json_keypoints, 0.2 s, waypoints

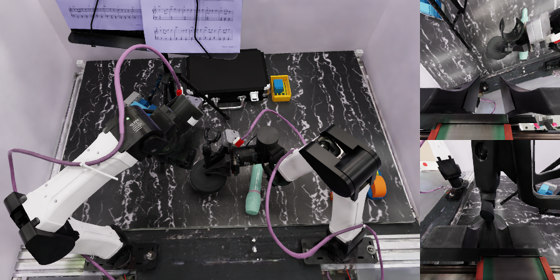R 225 53 112, -10 99 -5, 99 10 0, 16. L 183 112 260, 44 -17 -88, -35 -94 0, 50. Camera -176 22 945, 51 2 -86, -2 -100 -4
{"right": {"points": [237.3, -66.7, 118.8, 207.3, 50.7, 112.3, 242.8, 54.4, 112.2]}, "left": {"points": [129.8, 131.9, 365.2, 170.7, 79.1, 259.5, 195.6, 144.9, 259.6]}}

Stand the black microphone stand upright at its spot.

{"right": {"points": [238.6, -66.3, 117.3, 217.4, 52.0, 110.1, 237.3, 53.9, 109.7]}, "left": {"points": [130.4, 131.6, 366.2, 170.4, 79.2, 259.8, 195.5, 145.3, 260.3]}}
